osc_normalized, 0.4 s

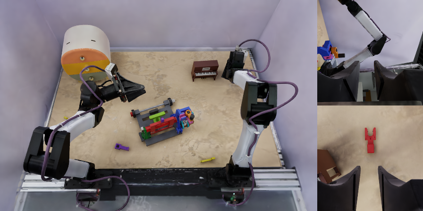R 530 -381 57, 67 -30 -68, -40 -92 1, 31. L 294 74 286, 38 -92 9, -2 9 100, 25. Camera -162 13 966, 49 -1 -87, -1 -100 0

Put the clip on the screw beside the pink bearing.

[0.002, 0.001, 0.000, -0.001, 0.001, -0.004, 0.32, 0.000, 0.000, 0.000, 0.000, 0.000, 0.000, 0.41]
